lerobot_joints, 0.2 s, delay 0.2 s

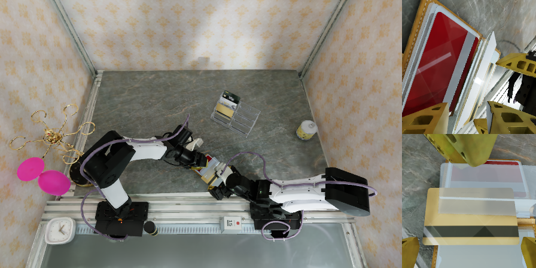R joints 73 61 7 10 19 17, 126 -76 24, 50 56 -66, 75 -66 1, 84. L joints -40 97 43 -5 40 -42, 173 -19 43, -17 -73 -66, -13 -65 75, 27. Camera -189 15 960, 49 -2 -87, -1 -100 2
{"right_j1.pos": 73.1, "right_j2.pos": 60.5, "right_j3.pos": 6.9, "right_j4.pos": 9.7, "right_j5.pos": 18.7, "right_j6.pos": 16.6, "right_grip.pos": 91, "left_j1.pos": -39.9, "left_j2.pos": 96.9, "left_j3.pos": 42.9, "left_j4.pos": -5.2, "left_j5.pos": 40.2, "left_j6.pos": -42.2, "left_grip.pos": 29}

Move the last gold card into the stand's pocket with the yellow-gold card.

{"right_j1.pos": 72.2, "right_j2.pos": 61.6, "right_j3.pos": 13.0, "right_j4.pos": -1.5, "right_j5.pos": 16.5, "right_j6.pos": 17.8, "right_grip.pos": 85, "left_j1.pos": -41.3, "left_j2.pos": 96.7, "left_j3.pos": 42.9, "left_j4.pos": -3.9, "left_j5.pos": 39.6, "left_j6.pos": -43.7, "left_grip.pos": 30}
